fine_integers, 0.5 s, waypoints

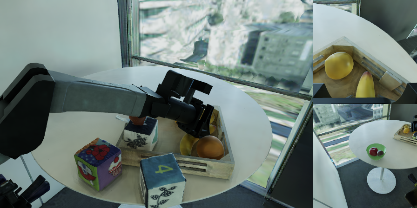R 640 -264 20, 75 -44 -49, -43 -89 14, 45. Camera 156 -405 402, 72 47 -50, 56 -83 3
64011,-26360,2012,24146,-4483,13452,4484

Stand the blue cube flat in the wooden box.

63321,-26053,6913,23812,-4407,13926,4457
